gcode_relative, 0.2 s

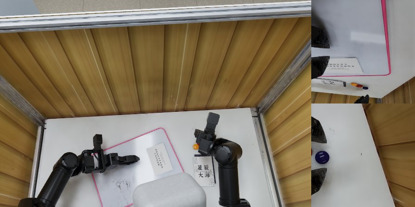R 479 -236 48, 48 -17 -86, -35 -94 -1, 46. L 367 112 33, 14 -82 -56, 10 -55 83, 13. Camera 54 19 1320, 43 -1 -90, -6 -100 -1

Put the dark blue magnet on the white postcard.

T1 G91 G1 X-0.9 Y-1.6 Z-0.7 A-0.4 B0.2 C0.1 S46.2
T2 G91 G1 X-1.0 Y4.3 Z1.0 A0.0 B0.0 C0.0 S14.3
